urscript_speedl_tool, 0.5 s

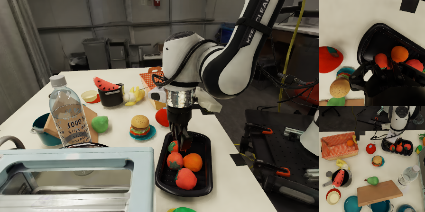R 54 414 449, 2 100 -2, 27 -3 -96, 44. Camera 439, -1 50 87, 100 2 0

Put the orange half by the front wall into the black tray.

speedl(in_tool([0.001, -0.004, -0.063, 0.00, 0.00, 0.00]), a=5)
rq_move(99)
